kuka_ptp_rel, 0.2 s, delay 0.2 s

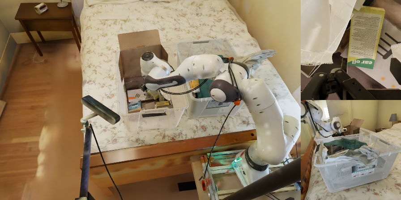R joints 40 49 5 -79 -15 131 14, 559 507 20, 15 -4 -99, -64 76 -13, 66. Camera -293 587 1103, 57 -6 -82, -10 -99 0

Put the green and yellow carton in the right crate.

PTP_REL {A1 -0.08, A2 1.27, A3 -0.11, A4 0.60, A5 -0.28, A6 0.71, A7 -0.14}
GRIP(65.7)
